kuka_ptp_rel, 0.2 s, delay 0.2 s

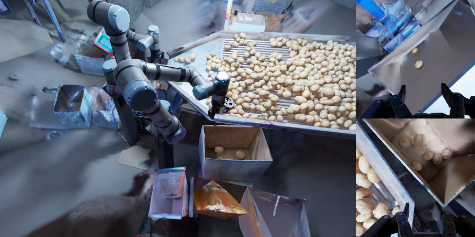R joints -105 -69 -139 -61 90 72, 251 -457 113, 0 0 -100, -100 -5 0, 53. L joints -73 -89 -142 -39 90 -65, 364 226 26, 0 1 -100, 99 -14 0, 71. Camera -490 -894 1203, 41 43 -80, 72 -70 0

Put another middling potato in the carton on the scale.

R: PTP_REL {A1 10.25, A2 -0.75, A3 0.28, A4 0.43, A5 0.00, A6 7.72}
L: PTP_REL {A1 0.78, A2 2.67, A3 1.89, A4 -4.56, A5 0.00, A6 0.78}
L: GRIP(70.4)
